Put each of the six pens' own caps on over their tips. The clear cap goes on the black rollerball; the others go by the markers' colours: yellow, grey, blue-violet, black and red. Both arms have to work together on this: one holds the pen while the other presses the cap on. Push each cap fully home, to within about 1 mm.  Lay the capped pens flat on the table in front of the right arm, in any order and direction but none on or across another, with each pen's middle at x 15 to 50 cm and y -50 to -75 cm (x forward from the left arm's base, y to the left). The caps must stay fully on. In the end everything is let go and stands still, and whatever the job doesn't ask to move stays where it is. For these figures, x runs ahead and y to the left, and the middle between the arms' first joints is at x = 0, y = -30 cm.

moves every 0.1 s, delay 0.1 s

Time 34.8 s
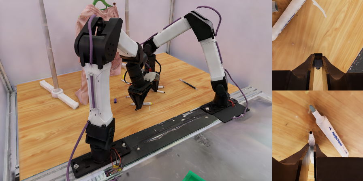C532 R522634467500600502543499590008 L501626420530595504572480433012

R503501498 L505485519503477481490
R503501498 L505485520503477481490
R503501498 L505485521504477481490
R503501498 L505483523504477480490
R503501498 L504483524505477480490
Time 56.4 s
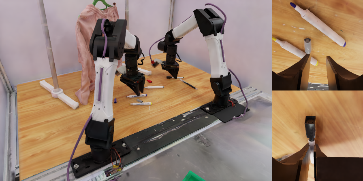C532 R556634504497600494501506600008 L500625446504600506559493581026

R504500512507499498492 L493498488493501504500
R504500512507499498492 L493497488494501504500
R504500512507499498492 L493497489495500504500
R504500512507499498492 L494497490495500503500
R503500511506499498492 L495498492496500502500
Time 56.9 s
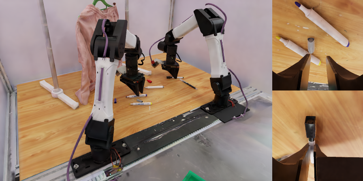C532 R556634504497600495500505600008 L499625445501600503559497581026

R503500511506499498492 L497499494497500501500
R503500510506500498492 L498500497
R502500509505500499492
R501500506503500499492
R500500503
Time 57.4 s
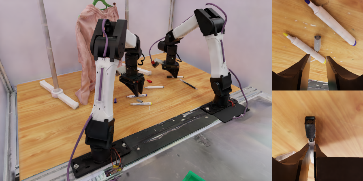C532 R556634507498600499499501600008 L498625443500600500559500580026

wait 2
R500500498
R500500498
R500500498498500500516 L500506501
R500500498498500500516 L501512500500501500500
R500500498499500500515 L501517499
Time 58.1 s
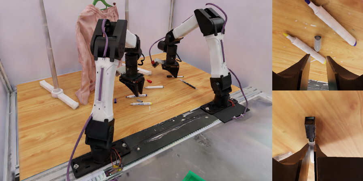C532 R557634508499600501499499600022 L498625443500600499559501580026

R500500498 L500521498
R500494498 L499522496
R500489497 L499521496
R500478497 L499517497
R499469499 L499514497
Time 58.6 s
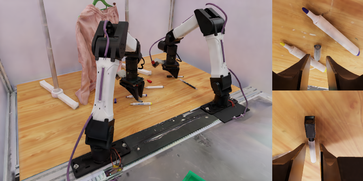C532 R557634507499600500499500600023 L498631443500600499560501580026

R497463501 L499512497
R497467502 L499510496
R498469500 L499509496
R499470499 L499508496
R498470500 L499508495
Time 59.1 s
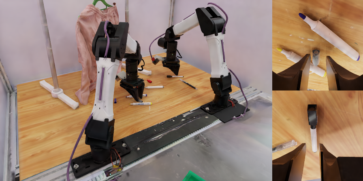C532 R557628507501600498499502600023 L498632444500600500560500580026

R497470501503500502500 L499508495
R497471501503500502500 L498507494
R497472501503500502500 L499506495
R498472501503500502500 L499504497
R498473501503500502500
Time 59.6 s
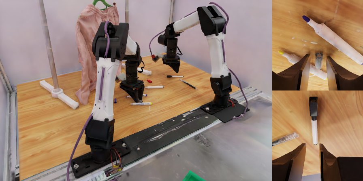C532 R557624507501600498499502600023 L498634442500600499560501580026

R498476501503500503500
R497479501503500503500
R497481501503500503500
R497482501503500503500
R496482502503500503500
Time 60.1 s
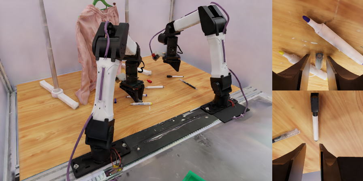C532 R557621507501600498499502600023 L498634442500600499560501580026

R496484502503500503500
R497490501
R499497499
R499502498
R499503499
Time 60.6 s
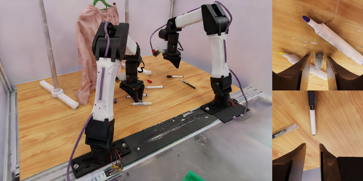C532 R557617508499600502499498600023 L498634442500600499560501580026

R499503499
R499503500
R499503500
R500503500
R500503500
R500503500
R500503499
R501503499
R501503499
R501502499
R500502499
R501503499
R501502499
R501502500
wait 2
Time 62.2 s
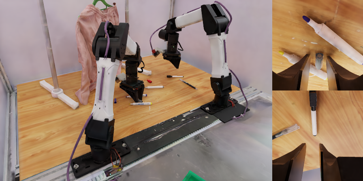C532 R557617508498600501499499600023 L498634442500600499560501580026

hold
hold
hold
R494500495500500500508 L500501500500501500474
R488501490500499500508 L500501500500501500474
R478502482500499500505 L499501499499501501484
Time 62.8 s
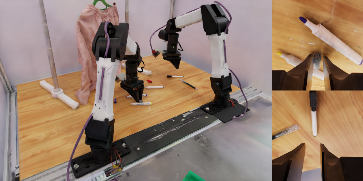C532 R556617507498600500499500600030 L498634444501600501560499580011

R470503474 L499501497499500501490
R465504469500500499500 L499501497499500501490
R466505468 L499501497499500501490
R467506468500502499500 L499491497
R468507469 L499481497
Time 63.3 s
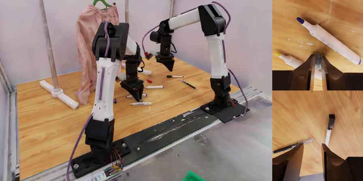C532 R544617498498600500494500600031 L498634444501600501560499580011

R468508470 L497473497504498498490
R466507471501503499500 L497466498510496494490
R464505473 L495463501518494490490
R462502476503502501500 L495460504523492487490
R471498486503503502500 L498466512521493488490
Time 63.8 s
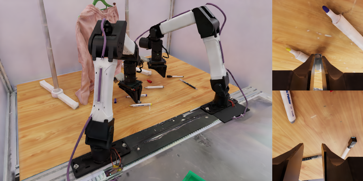C532 R532621484502600497492503600031 L495631437500600502559498580011

R474498489503503502500 L500474517521493487490
R478498490503503501500 L502481517519494488490
R477499489503503501500 L501485511517494487490
R481499489503502501500 L502480514517495489490
R485501492503502501500 L504477518518495489490
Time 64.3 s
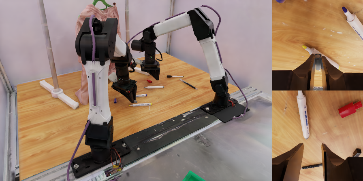C532 R523622478501600498493502600031 L491629435506599516553483583011

R488502496503502501500 L505477518517496489490
R488503498503502501500 L504479516515496489490
R487503499503501501500 L503480516514497490490
R486503499503501502500 L504479516514497491490
R485502500504501503500 L505479515514497491490
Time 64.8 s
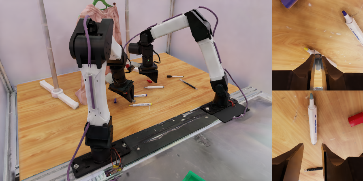C532 R521624475503600497493503600031 L489628435511596526548472583011

R485502500504501503500 L505479514514497491490
R486501501504501503500 L505479515513498491490
R488500502504501503500 L506479516512498492490
R489499504504501503500 L507479517510499493490
R490497505504501503500 L508480516509499494490
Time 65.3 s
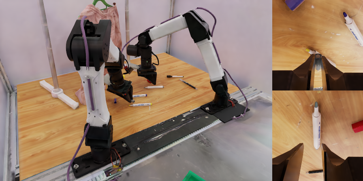C532 R519625473503600497493503600031 L488628435513594531546467583011

R490497505504501503500 L508480515509499494490
R490497505504501503500 L508480515509499494490
R492498504504501503500 L507481513508500495490
R495499503502500502500 L505486510506500496490
R498499502 L502493506503500498490
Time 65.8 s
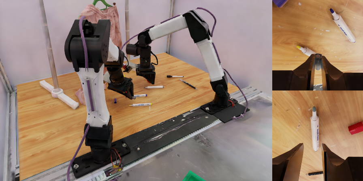C532 R517625474500600499494501600031 L489624437516592537544460581011

L501497504
L500498503
L499499502
L499499502
L499499502
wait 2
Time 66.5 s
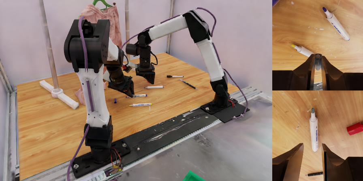C532 R517625474500600500494500600031 L490623438518591539543458580011

hold
L500502499
L500502499
L499502499
L500502499
L500502499
L500502499
L500502499
L500502499
hold
R500507500
R500514501 L499501499
R500515501
R501519500
R504522498500500498500
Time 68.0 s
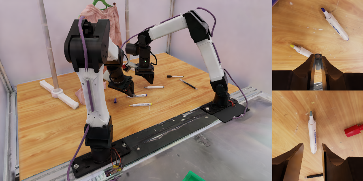C532 R515625475498600501494499600031 L490623439518591539543458580011

R506525497500499497500
R507522497499500496500
R507521498499500497500
R506520498499500497500
R507520498
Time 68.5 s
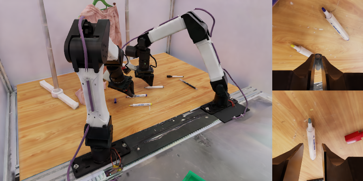C532 R515629475497600501494499600031 L490623438518591538543458580011

R507520498499500497500
R508521497499500497500
R508518497499500496500
R508516497499500496500
R507514497499500497500
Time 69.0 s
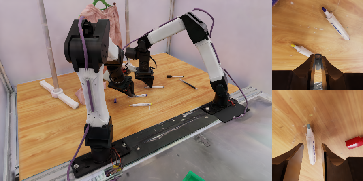C532 R515631475497600501494499600031 L490623438518591538543458580011

R507512497499500497500
R507512497
R508512497499500497500
R508511497499500497500
R505507498
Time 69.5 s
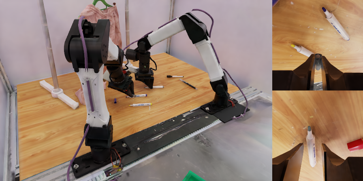C532 R516634475499600500494500600031 L490623438518591538543458580011

R502503500
hold
hold
R500501500500500500469 L500500502501500499490
R500501500500500500469 L501499505502499498490
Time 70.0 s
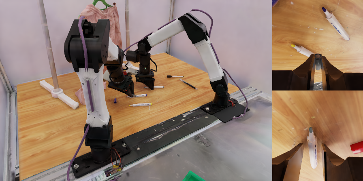C532 R516634475500600501494499600019 L490623438518591538543458580011

R500501499500500500481 L501497509505499497490
R501501499500500500489 L501496514507498496490
R500501499500500500489 L502494517509497495490
R501501499499500500489 L503494518510497494490
R501490499 L505495517510497493490
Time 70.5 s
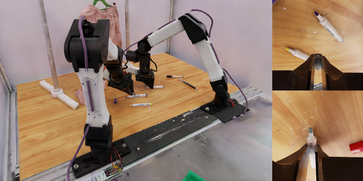C532 R516634475500600501494499600012 L489621442518588543542453578011

R501479498 L505496516509496493490
R501471492493504501490 L504497515509496492490
R499464487487507502490 L504498514509496492490
R497462479482511505490 L504498514509497492490
R498464472478514505490 L505498515509497492490
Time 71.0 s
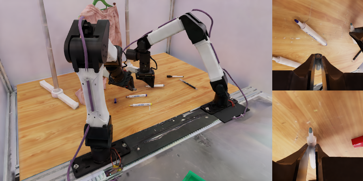C532 R516630473500600495496505600012 L490619448521581554536442573011

R501469464475516505490 L505497516509497492490
R499467460474516505490 L505497515509497492490
R496467459474517507490 L505498514509497492490
R495465459474517507490 L506497514509497492490
R495468468480513507490 L505498510507498493490
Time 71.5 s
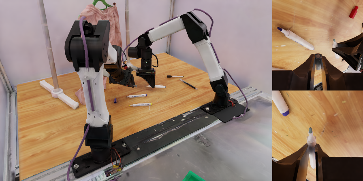C532 R517626463495595470513531594012 L491617454524574563531433568011

R497469469481512506490 L505498510507498494490
R499472470482512505490 L506498508507498494490
R500473470482511504490 L506499507506498494490
R500474476485510504490 L506501504505498495490
R495474481487508505490 L507501502504499495490
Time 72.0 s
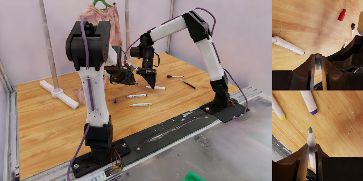C532 R516623455488589455522546586012 L492616458524569568526428564011

R493475484489507505490 L507501500503499496490
R491476485490507505490 L509502499502499497490
R490476486490507504490 L511502498502500497490
R489477486490507504490 L512503497502500497490
R488477487490506505490 L510503497502499497490
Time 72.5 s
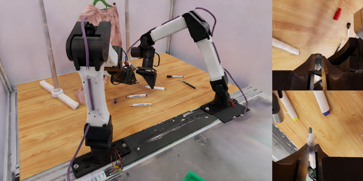C532 R515622453485585450526552581012 L493615458526567570525426562011

R489479489492505505490 L507504497
R491480492493504505490 L505503498
R492481493495503504490 L503503498
R493482494495502504490 L502503498
R493482495496502504490 L502503498
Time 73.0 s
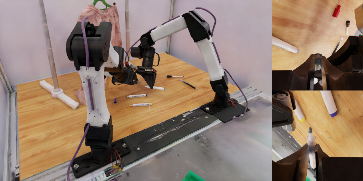C532 R514620451483583447528556578012 L495615458527566570523425562011

R493482495496502504490 L502503498
R493483496497502504490 L502502498
R495486497498501503490
R498489498
R500492499 L500498501
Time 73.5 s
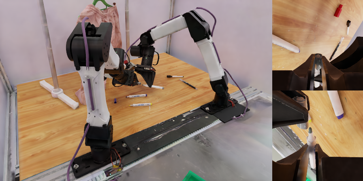C532 R512618450480580444528560575012 L496616457527566570522425562011

R501495500
R501497500
hold
hold
R500502501
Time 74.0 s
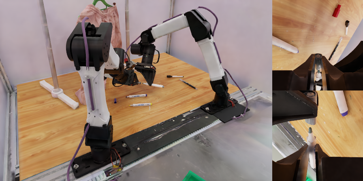C532 R512616450479580444527560575012 L496616458527565571522424561011

R500502501
R500502501
R500502501
R500502501
R500502501
R500502501
R500502501
R500502500
R500502501
R500502501
R500502501 L503500498500501500490
R500502500 L506500497500502501490
L507500497
L508500497500503500490
R500502501 L507500498
R500502501 L507500497500502500490
R500502501 L509500497500503500490
